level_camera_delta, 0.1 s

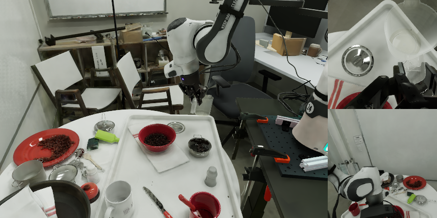R 136 437 770, 28 95 16, 72 -10 -69, 27. Camera 638, 0 52 85, 100 0 0

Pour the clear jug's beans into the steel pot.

R494533519520513492473
